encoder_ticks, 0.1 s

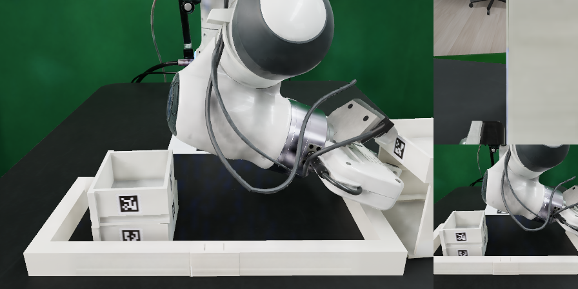R joints -11 47 14 -110 71 115 72, 545 186 59, -8 94 -34, 100 8 0, 8. Camera 1018 -33 296, -92 1 -39, 2 100 -2
1924,2581,2206,802,2856,3359,2862,8

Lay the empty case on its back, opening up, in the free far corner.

1925,2530,2205,785,2835,3341,2895,0
